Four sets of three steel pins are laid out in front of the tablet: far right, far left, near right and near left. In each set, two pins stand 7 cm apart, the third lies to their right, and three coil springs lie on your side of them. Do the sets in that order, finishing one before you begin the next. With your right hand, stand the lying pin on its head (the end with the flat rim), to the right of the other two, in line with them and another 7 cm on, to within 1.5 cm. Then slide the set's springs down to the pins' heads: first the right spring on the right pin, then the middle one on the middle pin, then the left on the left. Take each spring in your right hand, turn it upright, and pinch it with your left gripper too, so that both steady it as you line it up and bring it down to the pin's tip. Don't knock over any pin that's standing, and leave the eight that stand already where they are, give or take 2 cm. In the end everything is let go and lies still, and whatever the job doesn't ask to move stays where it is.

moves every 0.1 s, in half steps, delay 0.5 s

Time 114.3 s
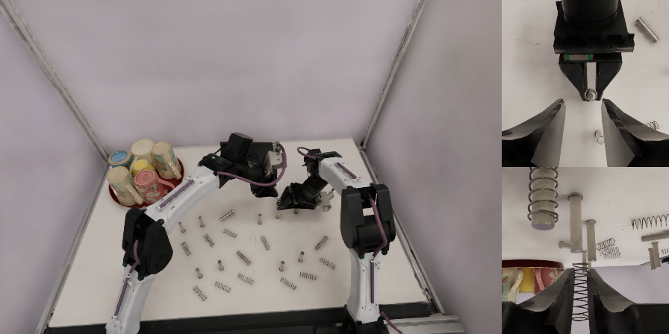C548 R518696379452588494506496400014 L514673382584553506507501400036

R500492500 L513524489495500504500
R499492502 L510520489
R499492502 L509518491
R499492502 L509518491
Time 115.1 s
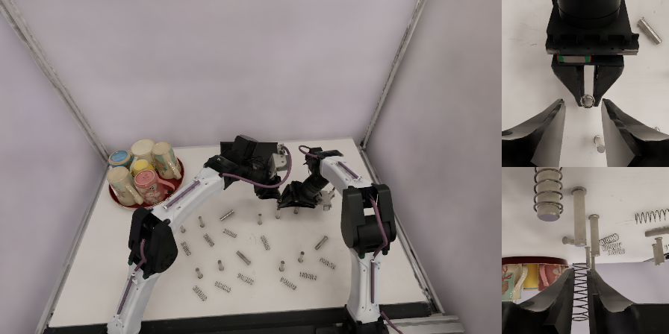C548 R518695379451587494504496400014 L516676382584555506507500400036

L498508499
L497506501
L497504501
L497504501
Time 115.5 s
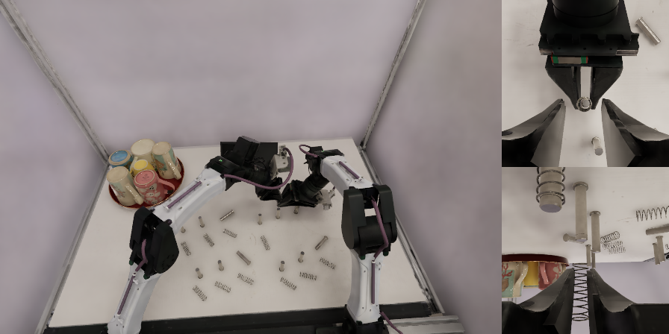C548 R518694380451587495504497400014 L517677381583555505507499400036

L497504501
L497504501
hold
L498504499
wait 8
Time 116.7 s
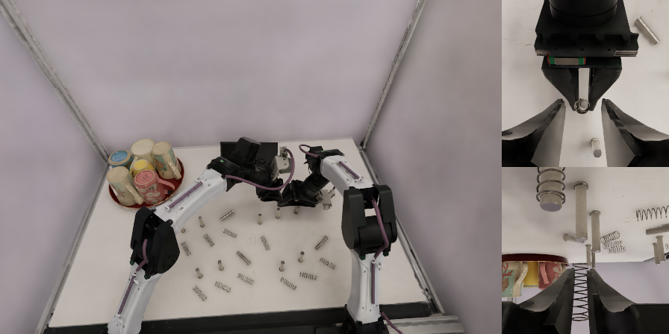C548 R518694380451587495504497400014 L518678381583556504506498400036

L499508502
R499504497 L499518502
R499504497 L499522502
R499504497 L501516503
R500504496 L503502504
R500504496 L504492505504502497500
R500504496 L504490505504502497494
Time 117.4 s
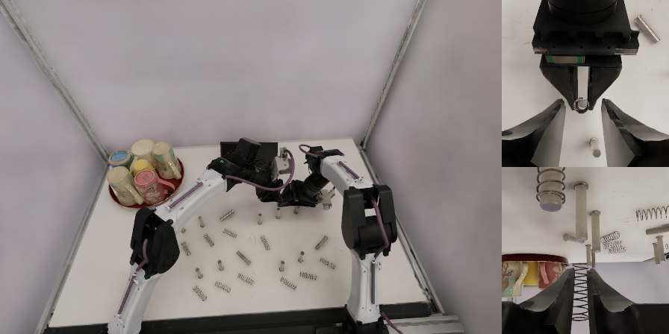C548 R518694380451587495504497400014 L518679380583556504506498400036

R499504497 L503486504504502497494
L503486504504502497491
L503486504504502497495
L503484504504502497491
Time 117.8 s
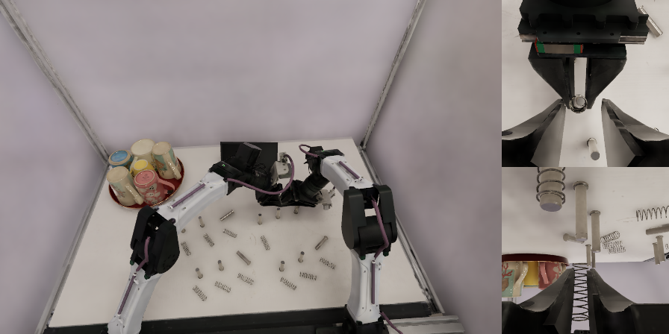C548 R518694380451587495504497400014 L517684380582557503507496400036

L503484504504502497494
L503484504504502497488
L504486502502502496491
L500494500501502498494
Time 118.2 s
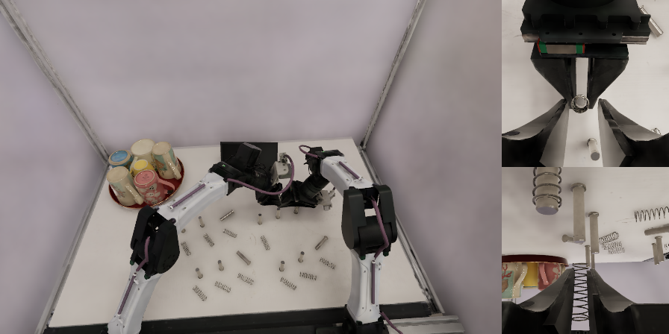C548 R518694379451587495504496400014 L517684380582557503507496400028

L501498498
hold
hold
R502506501 L501504498
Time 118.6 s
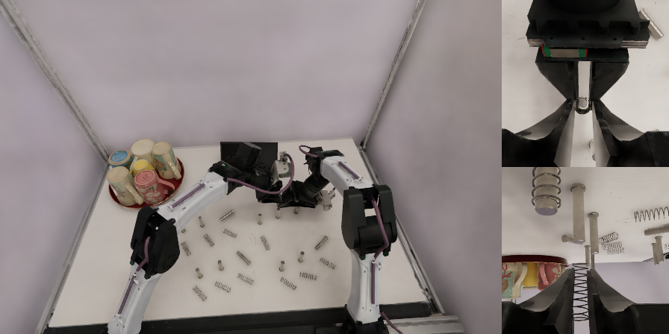C548 R518694379451587495504496400014 L517683380582557504506497400017

R502512501 L501510498
R502518501 L501516498
R499516502 L501514498
R499518502503500499490 L501516498
R501520503 L500518500
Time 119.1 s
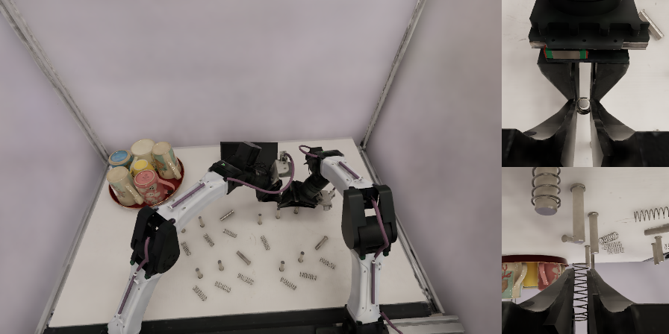C548 R518694379451587495504496400014 L518682380582557504506498400015

R501520503 L500518500
R503514504 L502512501
R503508504 L502506501
R503506504 L502504501
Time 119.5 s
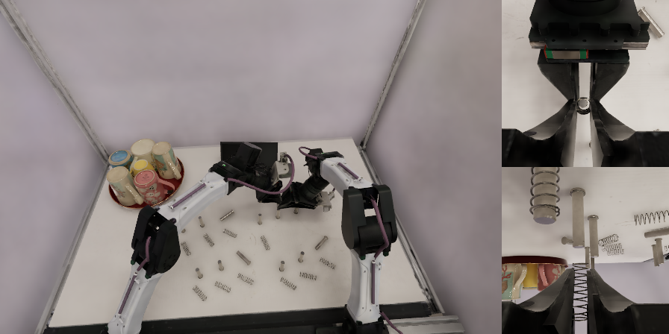C548 R518696379450587495504497400014 L517684380582557503506497400015

R503506504
R503506504
R503504504
hold
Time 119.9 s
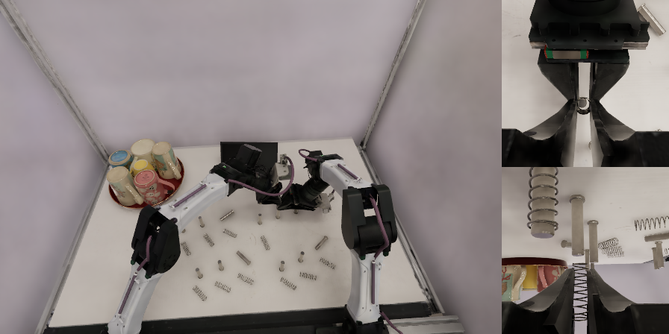C548 R517698379450587495504497400014 L517686380582557503506497400015

L498496499
R497496501 L496496498
R496496500 L496496498
R496496500 L496496498
